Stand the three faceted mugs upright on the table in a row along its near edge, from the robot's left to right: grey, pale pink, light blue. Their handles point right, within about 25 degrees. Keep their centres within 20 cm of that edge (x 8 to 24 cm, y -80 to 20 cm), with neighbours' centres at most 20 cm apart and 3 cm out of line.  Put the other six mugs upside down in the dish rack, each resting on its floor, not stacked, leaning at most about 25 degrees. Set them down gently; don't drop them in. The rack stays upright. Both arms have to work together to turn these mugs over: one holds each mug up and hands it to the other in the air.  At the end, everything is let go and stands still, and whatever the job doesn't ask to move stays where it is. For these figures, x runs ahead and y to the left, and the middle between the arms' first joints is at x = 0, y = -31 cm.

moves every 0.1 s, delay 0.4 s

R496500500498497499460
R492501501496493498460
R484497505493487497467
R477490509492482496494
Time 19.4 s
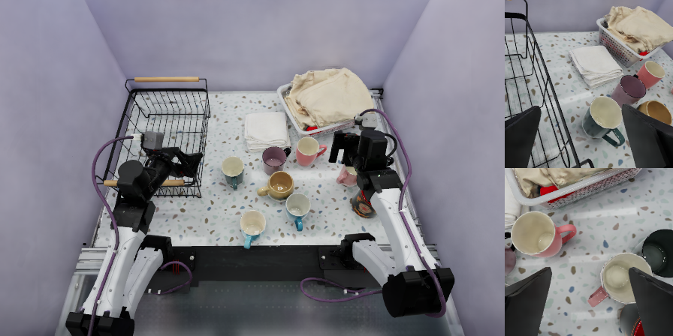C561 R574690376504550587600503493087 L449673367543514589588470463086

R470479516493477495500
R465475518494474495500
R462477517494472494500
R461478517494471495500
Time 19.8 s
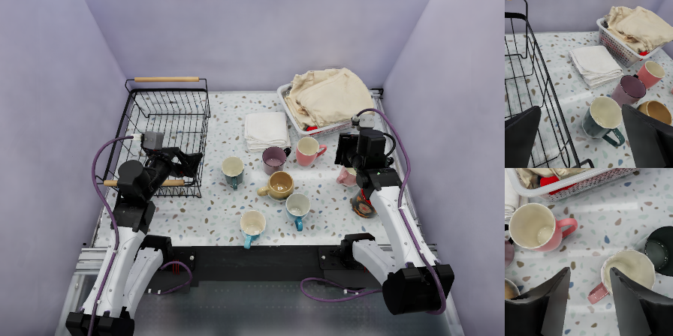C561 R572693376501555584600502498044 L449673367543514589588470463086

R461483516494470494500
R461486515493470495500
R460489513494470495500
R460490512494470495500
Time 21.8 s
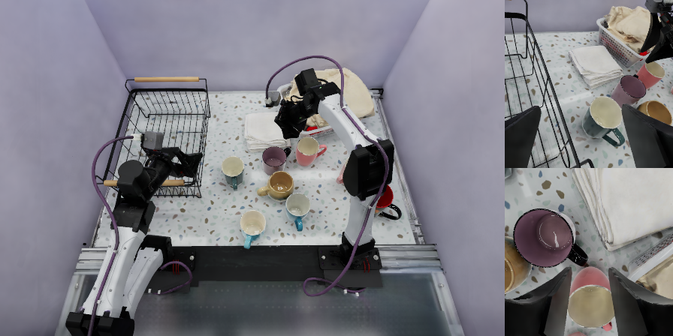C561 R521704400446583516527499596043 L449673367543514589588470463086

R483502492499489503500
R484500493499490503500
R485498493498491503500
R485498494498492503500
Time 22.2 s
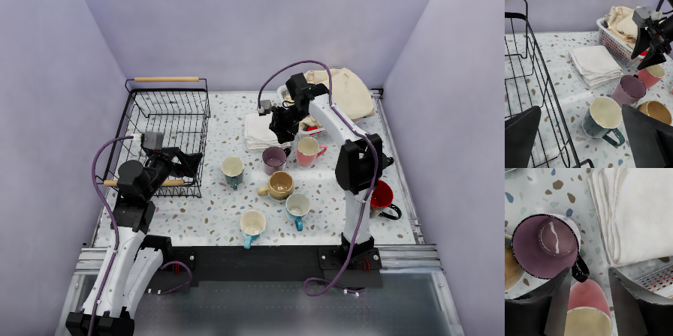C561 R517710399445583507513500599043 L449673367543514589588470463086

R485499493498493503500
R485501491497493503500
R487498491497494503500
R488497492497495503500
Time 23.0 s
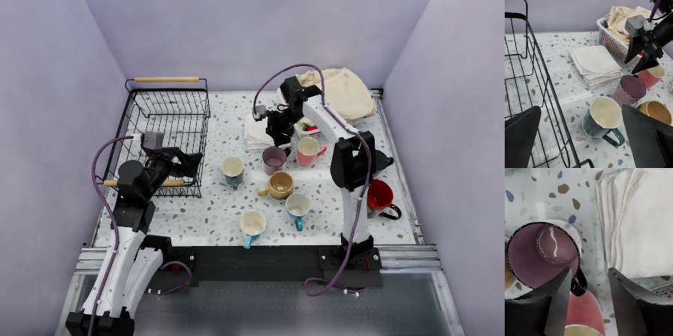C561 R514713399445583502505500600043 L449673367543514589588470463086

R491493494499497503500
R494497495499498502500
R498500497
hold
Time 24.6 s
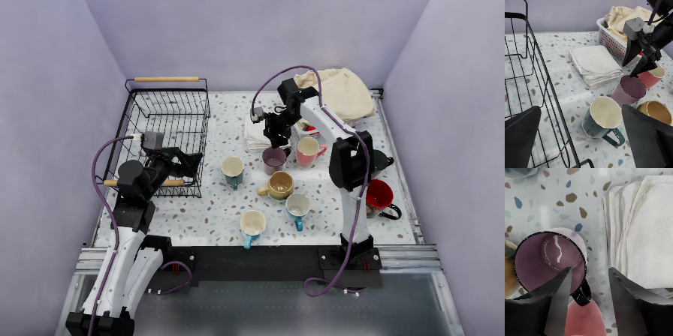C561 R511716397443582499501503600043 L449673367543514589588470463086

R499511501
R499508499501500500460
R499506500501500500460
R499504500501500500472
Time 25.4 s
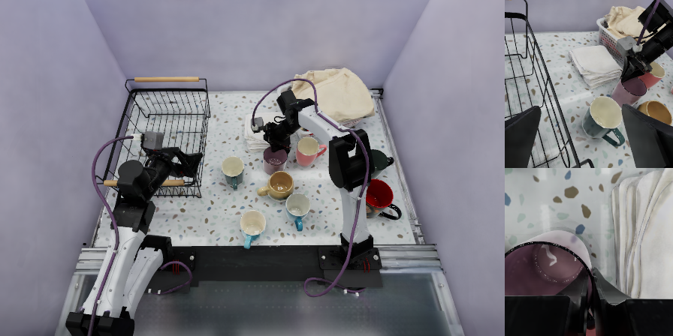C561 R511726396443582498501503600006 L449673367543514589588470463086

R500505499
R500505499
R500505499
R500498497498500500495
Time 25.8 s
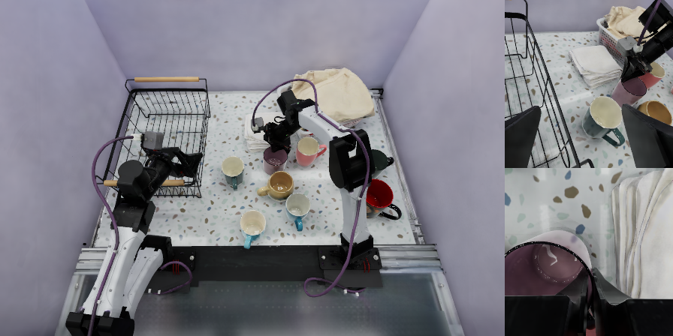C561 R511725396442582499501502600006 L449673367543514589588470463086

R500491495496500500495
R501476493495500500495
R501461492494500500495
R500461494495501500495
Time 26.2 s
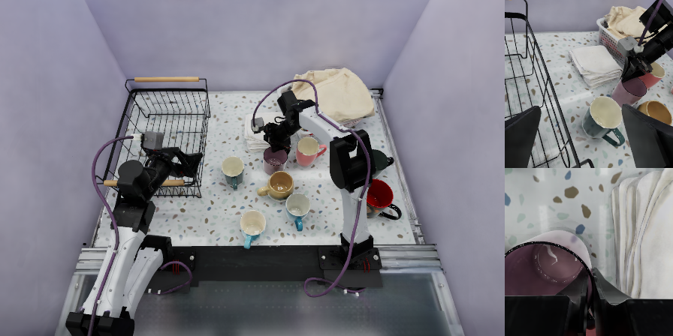C561 R511725396442582499501502600006 L449673367543514589588470463086

R499450497497501502495
R499447495497501502495
R500443494497501502495
R496440496497503505495
R494441495495505507495
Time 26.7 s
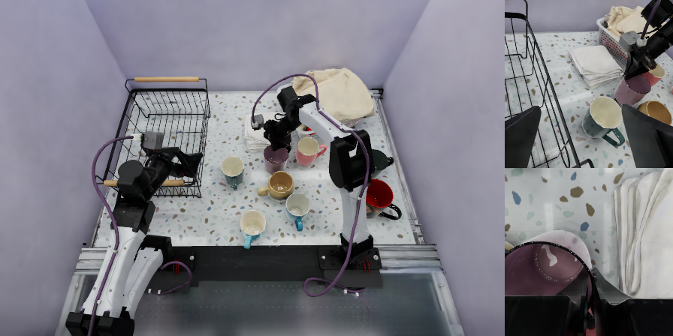C561 R511721395443582496501505600006 L449673367543514589588470463086

R494450494494506507495
R494455494491510510495
R494458494489514512495
R494461494486518513495
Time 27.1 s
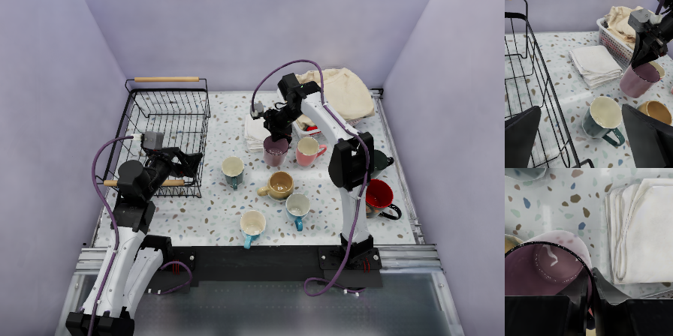C561 R511707397442581498501503600006 L449673367543514589588470463086

R494462496484520514495
R494464496482521515495
R494463497482521516495
R493464497482521516495
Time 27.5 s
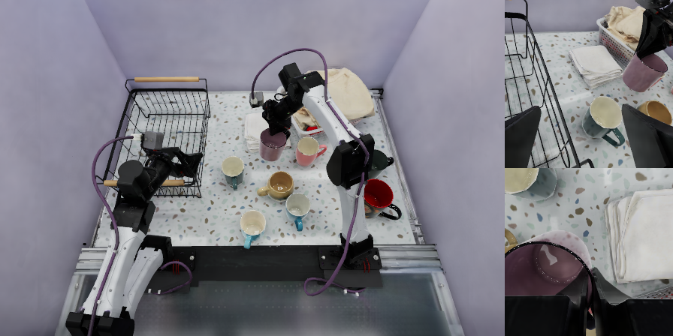C561 R508697396436577498510510599006 L449673367543514589588470463086

R491462498483520517495
R490462498483520517495 L502499500498500498500
R490460496482519517495 L504498500497501495500
R491456497483519517495 L508494502494502491500
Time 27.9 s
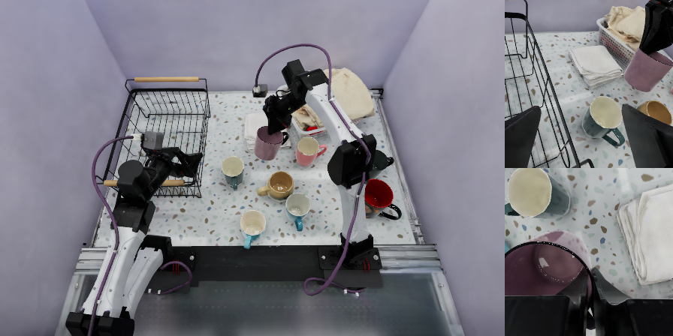C561 R507694395431572498525526593006 L449673367543514589588470463086

R491451497484519518495 L511489503492503488500
R492449497485519518495 L515482505492504485500
R492447497485519518495 L518477504492505483500
R492446498486518518495 L521476504492506482500
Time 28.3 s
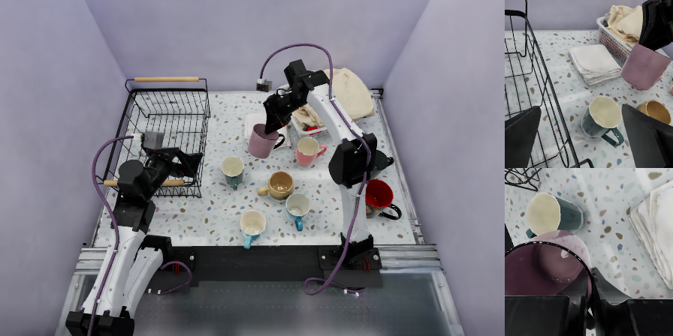C561 R504694395424566499540547578006 L450674368543515589587466464086

R492445499486518519495 L522476503492506482500
R494446500486518519495 L522476504492506482500
R495446501486518518495 L522476504493506481500
R495445502487517518495 L521476504493506481500
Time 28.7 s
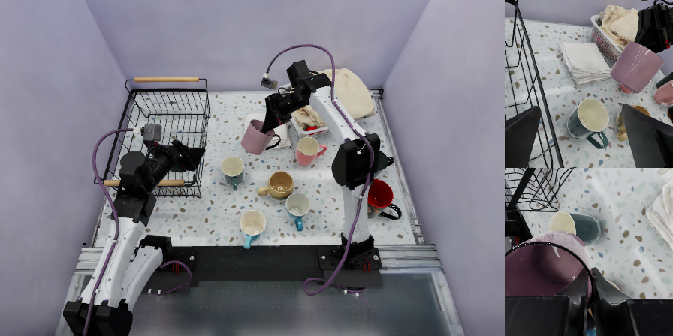C561 R502691395420560502548562562006 L452673370545519587582453467086

R496445503488517518495 L521476504494506481500
R497446502488517519495 L522472504495506481500
R498446502488517519495 L522471505496506480500
R498447504489518518495 L522472505496506480500
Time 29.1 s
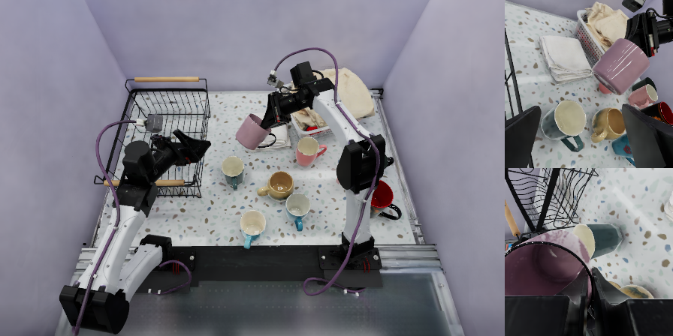C561 R500688395416553508552577537006 L458672373552523582571435473086

R499446506490518518495 L521473505496505480500
R500448507491519517495 L522474505497505480500
R501450509492520516495 L522473505497506480500
R502452509492521516495 L521474505497506480500
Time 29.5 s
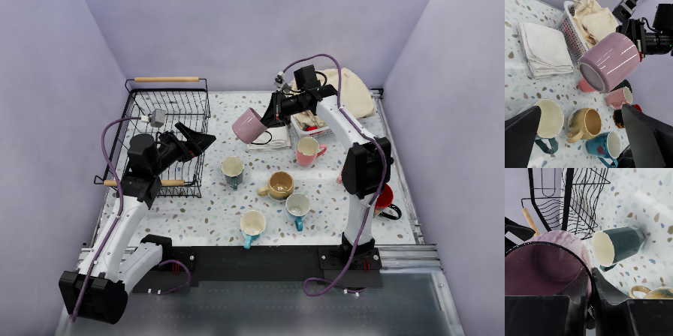C561 R499685395414548515550586512006 L463670375557523578559422480086

R503453510493522516495 L520475505497506480500
R503456509492522516495 L519476503497506480500
R503458509492522516495 L519477502497506480500
R503460509492522516495 L519480501497506480500
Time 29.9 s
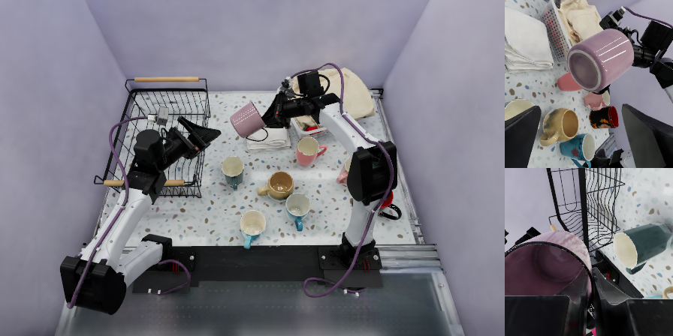C561 R498683394413544521543590492006 L468670377562522575547413487086

R502462507491522516495 L518484501496506480500
R501463505491522517495 L518489500495506480500
R499463503492521517495 L516492499495506480500
R498462502495518515495 L514493498496506483500
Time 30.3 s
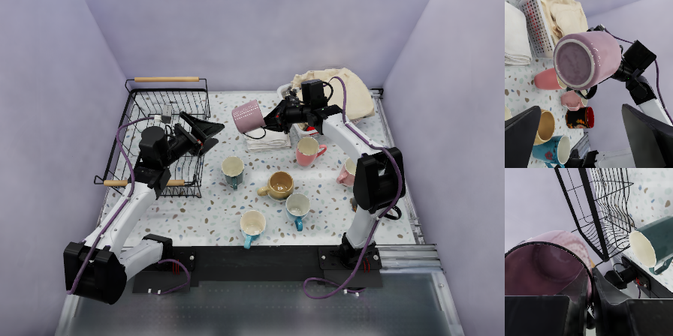C561 R499684394415541531530588464006 L473667380568516572529404494086

R499461503499515513495 L512492497498505486500
R500460505502512512495 L509491497499505489500
R501460506505510510495 L508491496501504492500
R500461506507507508495 L506494496501504494500
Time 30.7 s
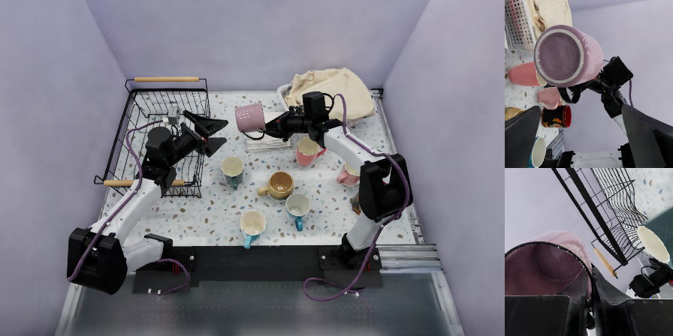C561 R499687391418542538516581444006 L477668381571511569515401501086

R499462505508506507495 L506497495501504496500
R499464504509504506495 L505498495501503497500
R500464503510504506495 L505499495501503497500
R500462505511503506495 L504498495502503498500
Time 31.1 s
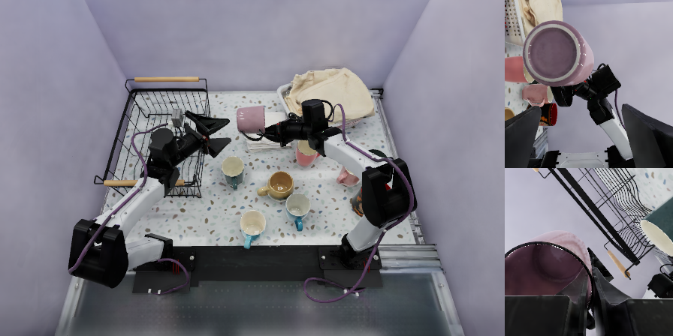C561 R499689389420543541506574434006 L479668381574507567505400506086

R500460507512503506495 L503497496502503498500
R500458508513502506495 L503496496503503499500
R500458508513502506495 L503496496503502499500
R500458508514502506495 L503496496503502499500
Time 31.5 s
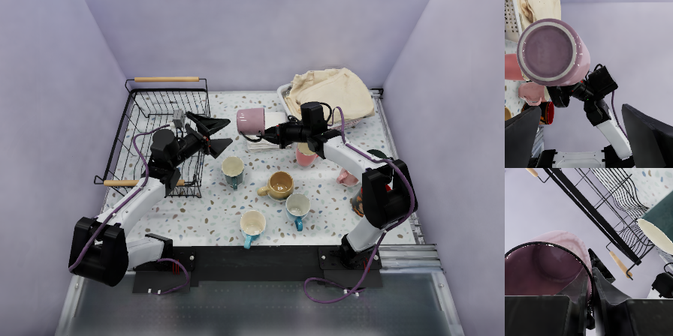C561 R499691388420545541505572431006 L480669381574507567503400508086

R500460508513502506495 L502496496503502499500
R499467508511502504495 L502497497
R499479507507501503495 L501498498
R499490506503501501495
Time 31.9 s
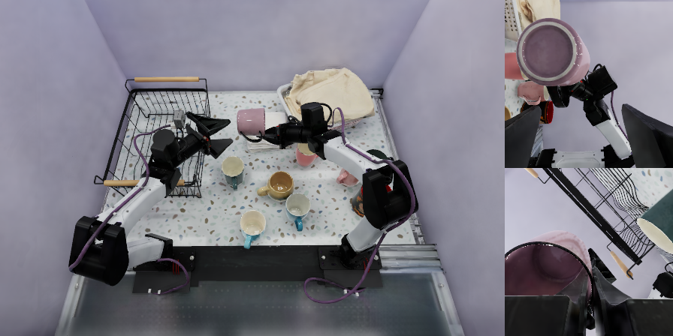C561 R499689388420544542504572431006 L480668381575507566503400507086

R500497504
R500501503
R500503502
R500503501
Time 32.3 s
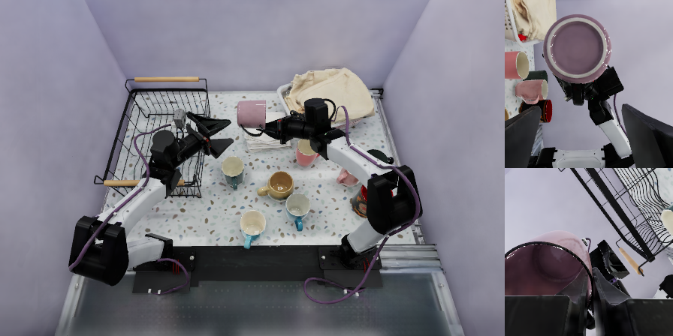C561 R499681389419536546500579439006 L481667380576504565502400504086

R500505501
R500505501
R500505500
R500505500
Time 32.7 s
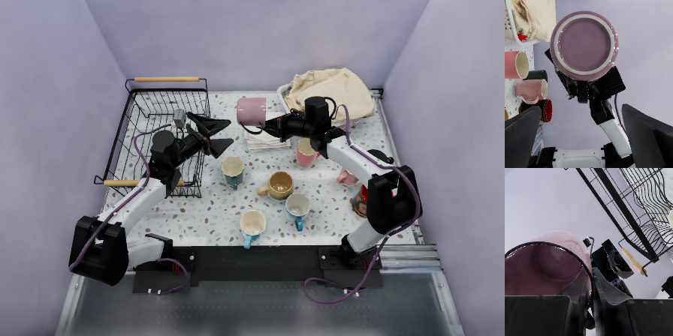C561 R499679390419534547499580440006 L481667380576504565502400504086

R500506500
R500506500
R500505500
R501504500
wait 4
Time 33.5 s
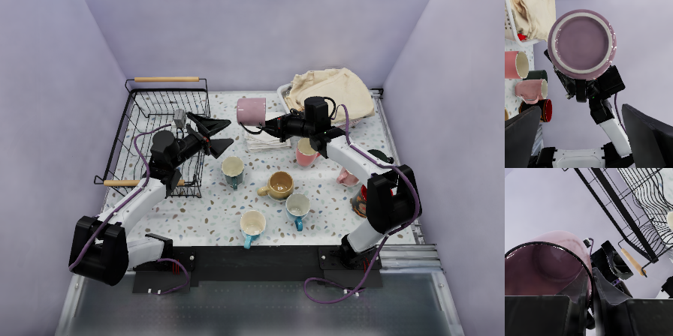C561 R499680390419535547499580439006 L481667380576504565502400504086

L502499503501499500500
L504497506502498501500
L512496510504498501500
L517493515506498501500
L522489517507497501471
L523483518509497500471
L515478514510496499480
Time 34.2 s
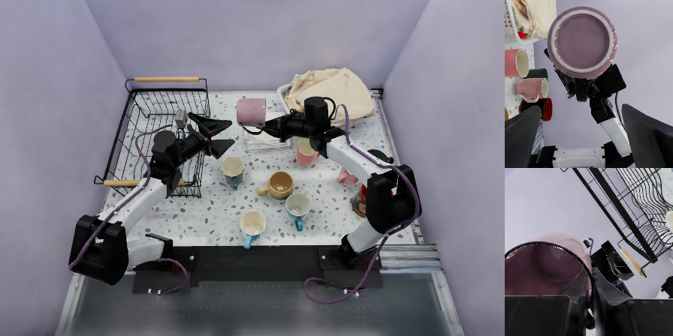C561 R499680390419536547500579439006 L482668380577505564502400505086

L513478513510496499500
L511479512509496499500
L513480511508497499500
L512480509508497499500
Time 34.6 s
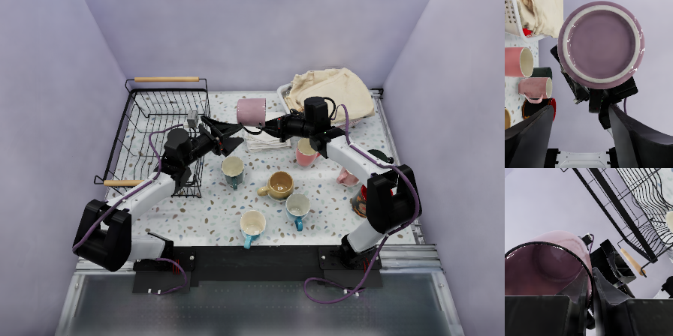C561 R499680390419536547500579439006 L490672382578508563504400508058

L509482509507497499500
L508481508507497499500
L508481508507498499500
L506481508507498499500
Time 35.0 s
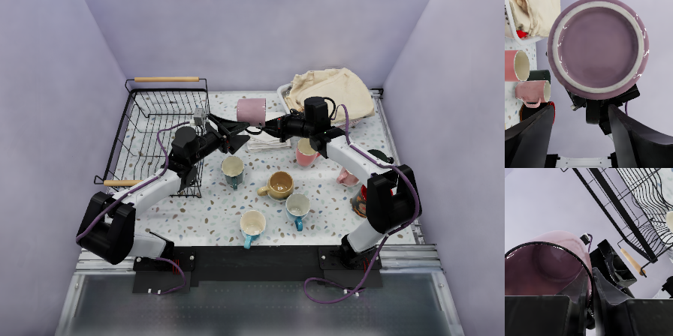C561 R499680390419536547500579439006 L494672384577507563504400506058

L506482507507498499500
L506483507507498499500
L505482506507498499500
L503482506507498499500
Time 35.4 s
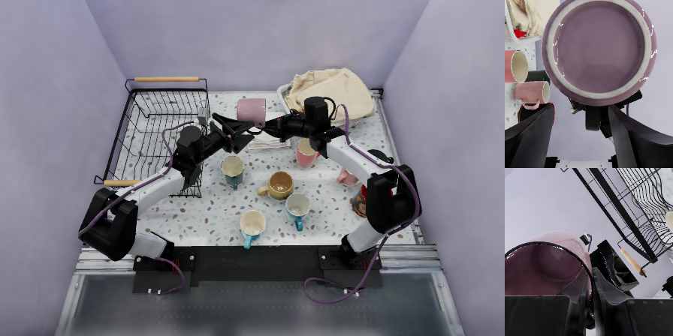C561 R499680390419536547500579439006 L497672384577507563505400506058

L500481506507498499500
L499481506507498499500
L499481506507498499500
L499483506506498499500
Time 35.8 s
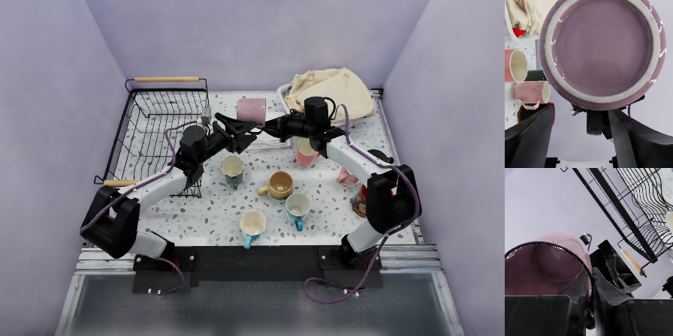C561 R499680390419536547500579439006 L499672384578508563505400506058

L499490504504499499460
L499497502502499500460
L499500501501500500460
L500500500500500500480
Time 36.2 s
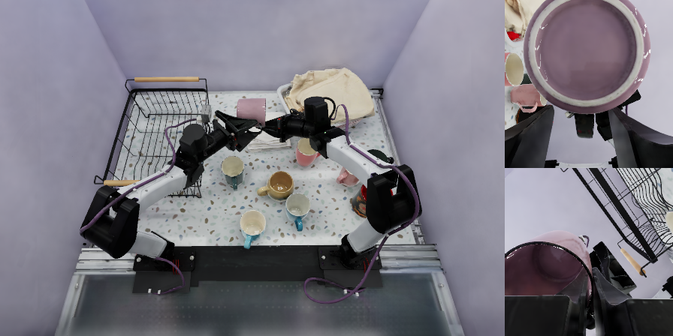C561 R499680390419536547500579439006 L500669385577505563505400503058

L499499500500500499484
R500503499 L500499500501500499488
R500503499 L499499500501500500488
R500503499 L500499500500500500488
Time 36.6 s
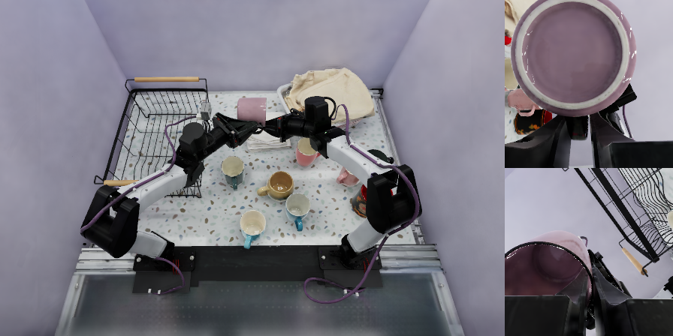C561 R499679390419535547498579439006 L500667385577504564504400500012

R500503499
R500503499
R500503499
R500503499
R500503499
R500503499
R500503499
R500503499
R500502499
R500502499
R500502500
R500502499
R500502499
R500502499500500499540
R500502499500500500540
R500501500500500500540 L500498500
R500499501499501501520 L500495499
R500499501499501501515 L500494499503500498490
R500498501499501501508 L500494499502500498490
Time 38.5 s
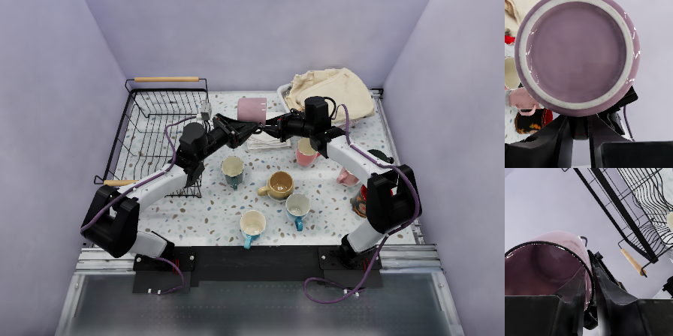C561 R499680390419535547500580440027 L500668385577505564505400501012

L500494500502500498490
L500494500502500498490
L500494499
L500495499
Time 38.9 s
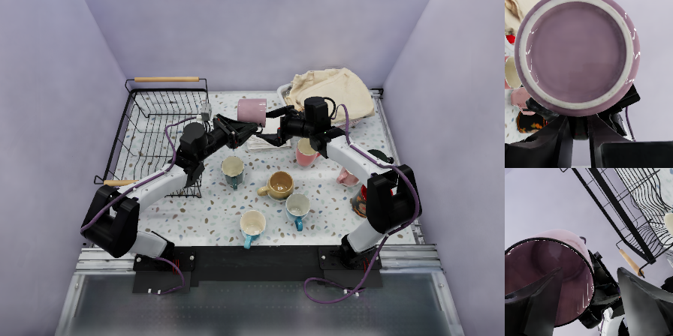C561 R499680390419536547500580440062 L500669385577506564506400502012

L500497500
R504501498500499501500 L495501499500500501490
R508503497500498500500 L491505498498501503490
R519509495499498497480 L478510498498499508490
R530517494497497495480 L464515500497497512490
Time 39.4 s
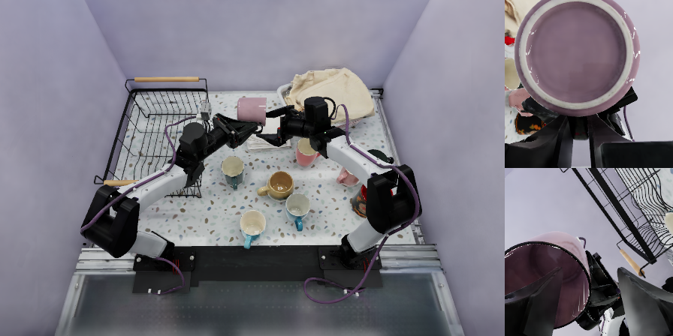C561 R499680390419536547500580439062 L500667386577504564504400500012

R529520494496497494485 L466515497497498512490
R532524494495498491500 L465519498496497515490
R532526492494498489500 L466526499494498517490
R534526491493497487500 L464532501492497519490
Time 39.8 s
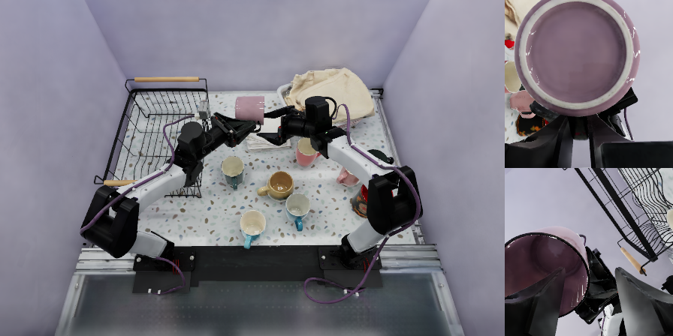C561 R500679390419535547500580440050 L497667387575504565506400500012

R538523493493498486500 L459529507492495520490
R542520497494498485500 L461523510493495521490
R538514499495498486500 L467514509494497519490
R540516500494497485500 L467509512495497520490
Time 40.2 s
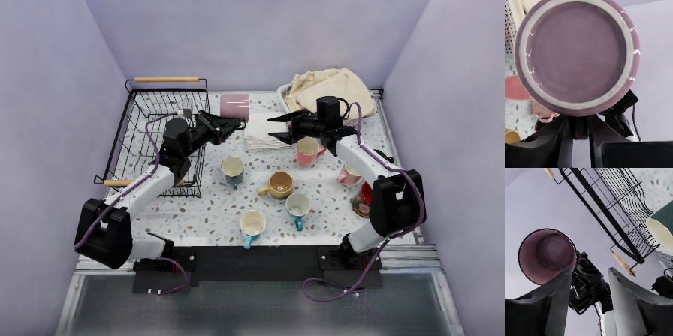C561 R510684390423543547505577437042 L485669390570511571517401500012

R542521500492498484500 L466512514493497521490
R539524501491498485500 L471516513492497519490
R542528501489499484500 L469521514489496520490
R544528500488498484500 L468524513488495521490
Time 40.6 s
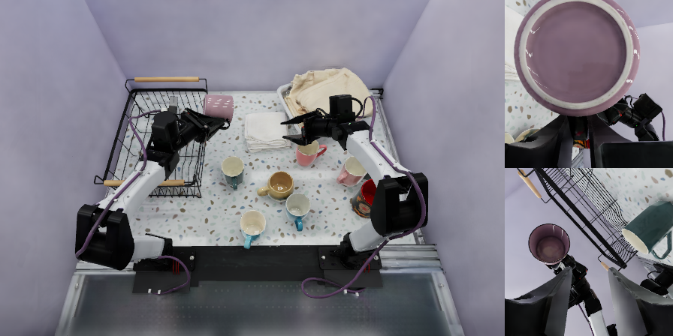C561 R522687390430555546513573433042 L472674396559525576533406506012

R541525500489498486500 L470522511488496520490
R545524499489499485500 L466519511488495520490
R545524497488499485500 L465519510488495521490
R542521497489498486500 L468519507488496519490
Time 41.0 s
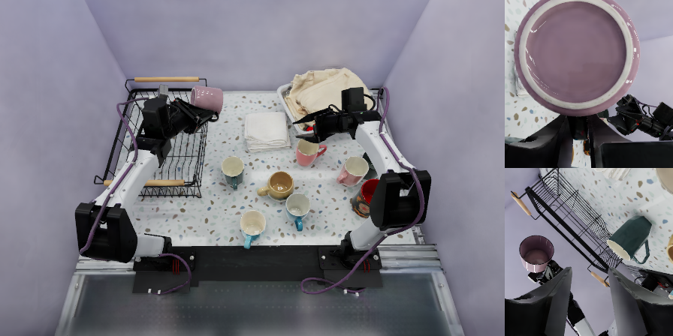C561 R533690391438565544521567429042 L463673402550535579548412509012

R545520497488498486500 L466520506487495520490
R547521495487498486500 L464521503486495520490
R544519495487498488500 L467520502487496519490
R546519493487499487500 L464520501486496519490
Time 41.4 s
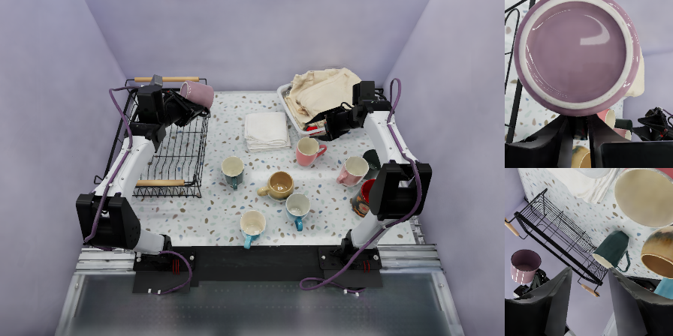C561 R546693393448576540528559425042 L453674409538547580561423516012

R547519491487499487500 L462522499485496520490
R544517491488498488500 L465521498486496518490
R546518490487498487500 L462523497485496518490
R548519489486498486500 L460524496484496519490
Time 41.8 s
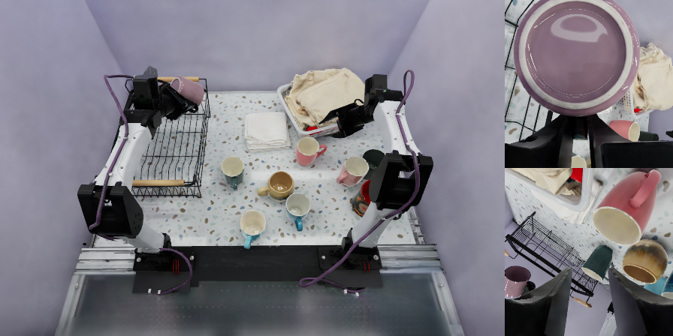C561 R560696395460585535535549420042 L443677414523557579574437524012

R544518488486498487500 L463522495485496517490
R547520487486499487500 L459524496484496519490
R548521485485499486500 L457526494483496520490
R542520485486498488500 L461524494484496518490
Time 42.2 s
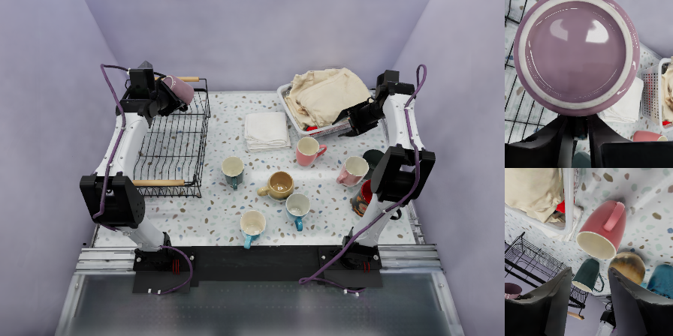C561 R573698396472591530539540417042 L433680418510565575582452531012

R540522484485498488500 L459526495485496518490
R537523483485498489500 L458527494485496517490
R535523483485498490500 L459525496485497517490
R527519485487498493500 L468520493487497513490
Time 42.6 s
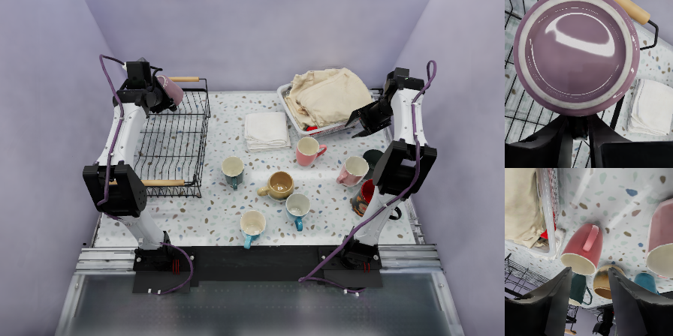C561 R584700395483595524542530414042 L423683421497571571587466537012

R522518485488498494500 L473518492488498511490
R517517485488498496500 L478516490489498509490
R515517485488498496500 L479515492490498508490
R515517486489498497500 L479516492490498507490
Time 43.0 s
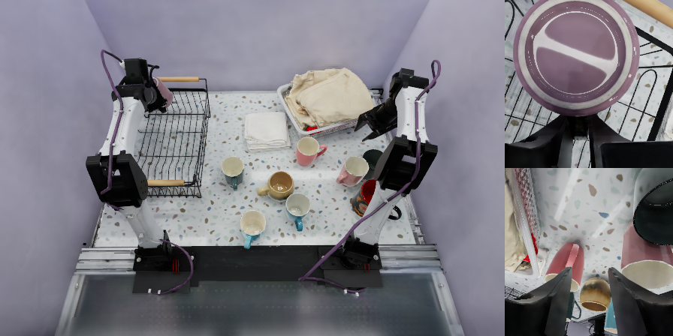C561 R594704393493598516545518412042 L412689425484574565589483542012

R514516486489498498500 L481515491490498506490
R513514487490499498500 L484513491491498506490
R511513488491499499500 L488509490492498504490
R509513488491499500500 L489509490492498504490
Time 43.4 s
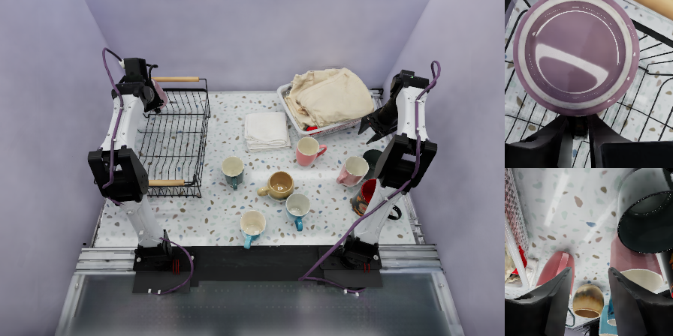C561 R598707392498599511546510412042 L406692426477575562590492543012

R509513488491499500500 L489510491493498503490
R509514487491499500500 L488512491492498503490
R508514487491499500500 L488513490492498503490
R507512488491499500500 L490510490493498502490
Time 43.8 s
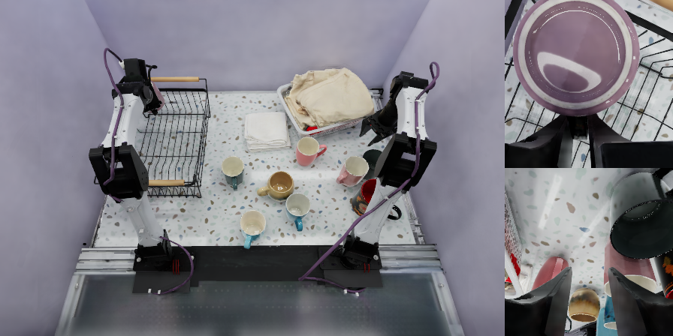C561 R599709391500600509547507412042 L404694427474575560590496543012

R507512488492499501500 L492507490493498502490
R506511488492499501500 L494504490494498502490
R506510488492499501500 L494504490494498501490
R506510488492499501500 L494506488494498501490
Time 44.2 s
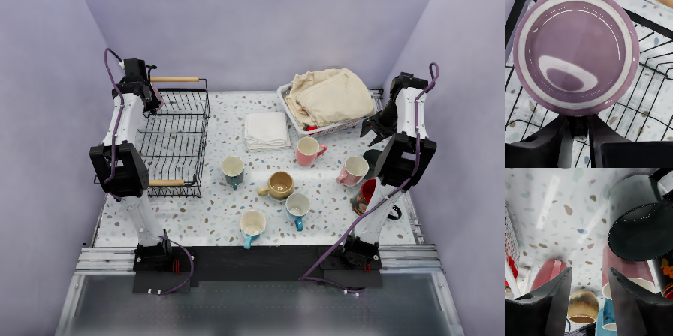C561 R600709391501600507547506412042 L402697428473576559590499544012

R505509490493499501500 L495507488494498501490
R503505493495500501500 L496508489494499501490
R501500496 L498506491495499500490
R500497499 L500505494497500500490
